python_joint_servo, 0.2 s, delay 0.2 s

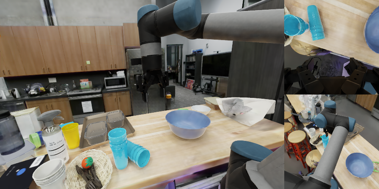R joints -202 -113 99 -75 -91 17, 335 2 309, -3 -1 -100, -63 -77 2, 75. Camera 236 423 435, 32 -91 -25, -95 -32 -7
arm.servo_j([-3.533, -1.973, 1.724, -1.301, -1.589, 0.295])
arm.gripper.move(0.075)

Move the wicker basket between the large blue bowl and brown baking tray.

arm.servo_j([-3.277, -1.936, 1.830, -1.528, -1.662, 0.008])
arm.gripper.move(0.028)
